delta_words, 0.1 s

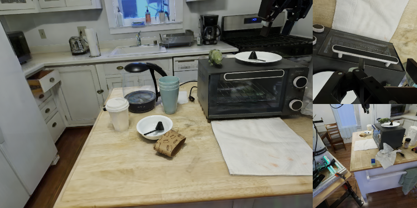R 325 79 540, -12 98 15, -96 -7 -27, 67. Camera 424, -3 46 89, 100 7 0

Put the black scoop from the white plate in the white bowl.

R right 27 up 1 away 91 tipaway 4 cw 7 close 8
